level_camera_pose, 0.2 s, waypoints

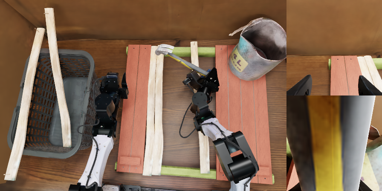R 174 972 363, 39 7 92, 45 -88 -13, 35. L -215 874 326, 7 26 96, 100 2 -8, 52. Camera 1128, -12 96 26, 99 13 0
R543743341539507592545412487035 L446718332507526596600502492052

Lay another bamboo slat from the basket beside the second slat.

R543743336524506597553416492000 L439705330508524597600503491052
